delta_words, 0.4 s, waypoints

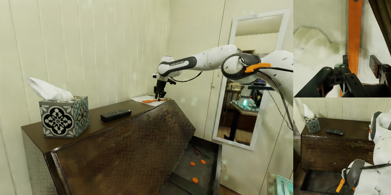R 105 221 970, -13 97 20, 51 23 -83, 42. Camera 634, 1 22 98, 100 -6 0

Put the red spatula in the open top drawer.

R left 4 down 7 away 8 tipaway 1 tipleft 1
